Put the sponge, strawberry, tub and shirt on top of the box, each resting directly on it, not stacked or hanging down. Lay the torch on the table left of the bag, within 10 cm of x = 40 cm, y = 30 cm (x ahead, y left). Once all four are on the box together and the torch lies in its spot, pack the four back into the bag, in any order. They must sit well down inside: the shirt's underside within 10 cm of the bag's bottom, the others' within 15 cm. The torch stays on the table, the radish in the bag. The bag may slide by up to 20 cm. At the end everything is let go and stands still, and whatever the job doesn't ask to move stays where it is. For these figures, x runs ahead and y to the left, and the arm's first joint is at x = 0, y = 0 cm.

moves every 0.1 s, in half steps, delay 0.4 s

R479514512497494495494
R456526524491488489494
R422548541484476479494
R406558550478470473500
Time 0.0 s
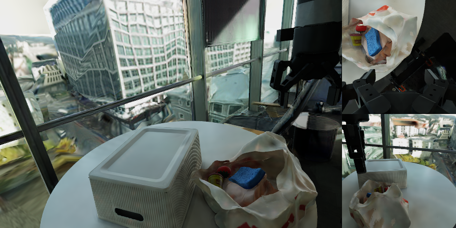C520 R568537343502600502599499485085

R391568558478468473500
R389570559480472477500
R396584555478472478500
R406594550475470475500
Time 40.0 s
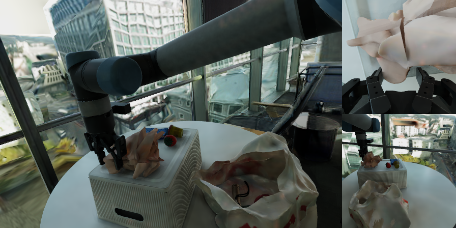C520 R446574359500600500588500452057

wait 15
R500472500
R500444500
R500400500
R502374499
R519366497503490501487
R536378491503482501487
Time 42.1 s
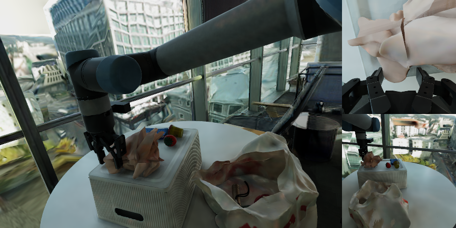C520 R446570359500600500588500452057

R555416488500452500488
R562446488500428500500
R575480486500410500500
R583488484501410502500
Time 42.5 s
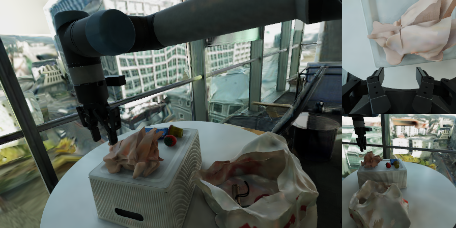C520 R448549359501600501590500457044

R591494482500410500500
R591496482500412500500
R590498485500412500500
R591502486500412500500
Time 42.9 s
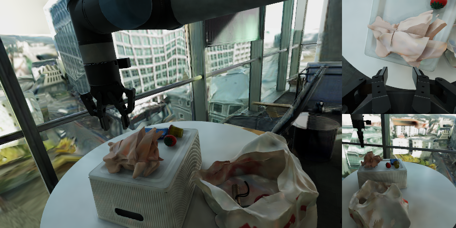C520 R460544356500600501600500505044

R591504491501410502500
R594506492501410502500
R594510496500412500500
R594512496500412500500
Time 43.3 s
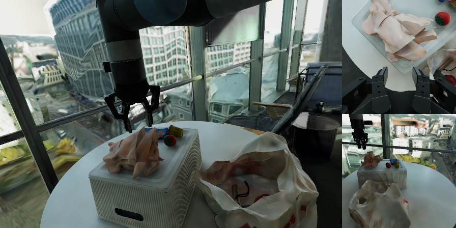C520 R477544353500600500581500559044

R594516500500412500500
R595518502500410500500
R595522507500412500500
R596524508500412500500
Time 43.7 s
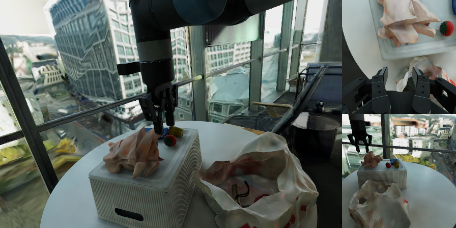C520 R493546353500600500537500593044

R597526510500412500500
R597526510500410500500
R588534511500410500500
R581540510500410500500
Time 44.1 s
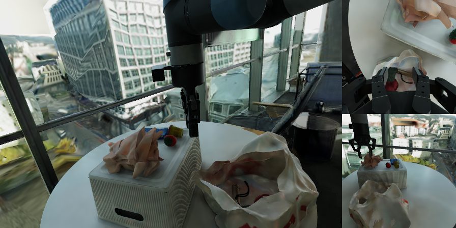C520 R511551354500600500481500598044

R571558509500418500500
R567570506500424500500
R550602504500442500500
R538624502500456500500
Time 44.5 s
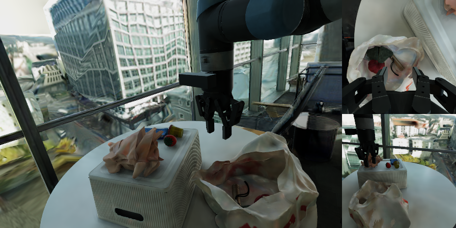C520 R527557356500600500430500572044

R520634498500470500500
R511626499500472500500
R503596496500480500500
R503572496500486500500
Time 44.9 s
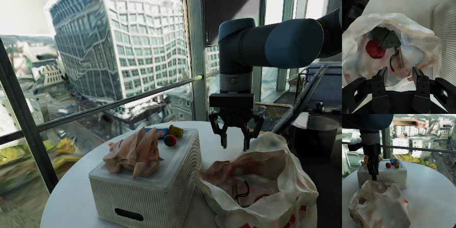C520 R537574358500600500408500538044

R503534496500494500500
R501516497
hold
hold
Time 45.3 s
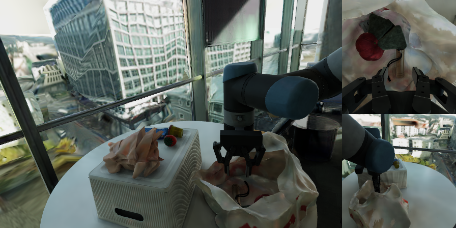C520 R538592358500600500403500525044

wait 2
R501524497498502501500
R500548500498506501500
R498578501498508501500
R498590501499508498500
R499580498
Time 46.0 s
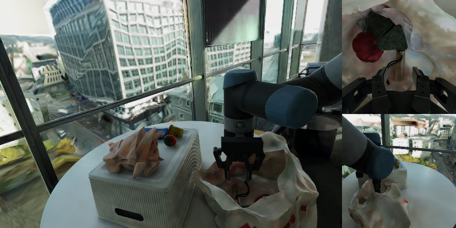C520 R538595358500600500403500524044

R499562498
R499544498
R501540497
R501524497
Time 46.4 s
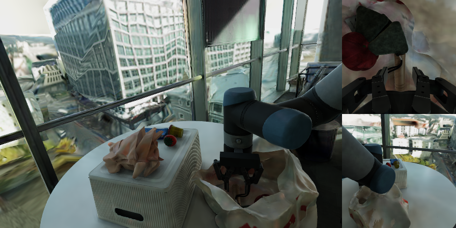C520 R538610359500600499404500528044

R501512497
R499502498500500500460
R499502498500500500460
R501502497500500500460
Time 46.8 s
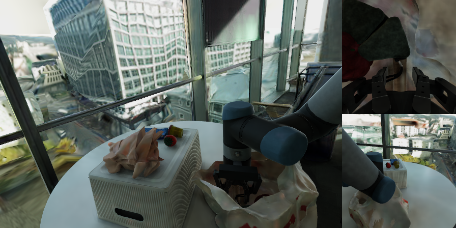C520 R538617359500600499404500528044

R502502499498500501472
R502500499498500501476
R502500499500500500476
R500500500500500500476
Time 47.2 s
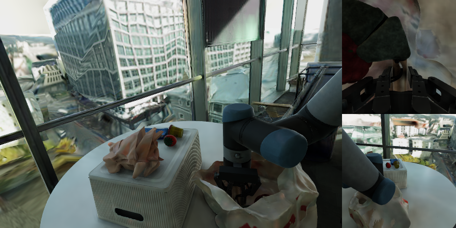C520 R537617359500600500404500528025

R500500500
hold
hold
hold
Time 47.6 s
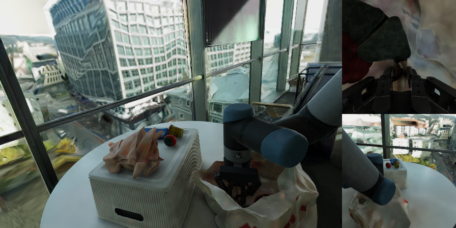C520 R538617359500600499404500528025

R501472497
R501442497
R497398490
R492374486
R488362479
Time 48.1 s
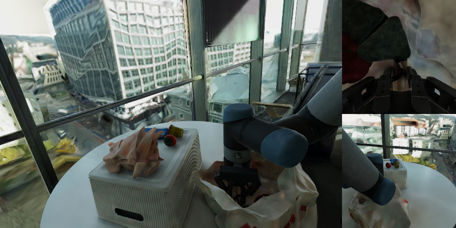C520 R538616358500600499404500528025

R488366479
R490396483
R493422488
R494460494
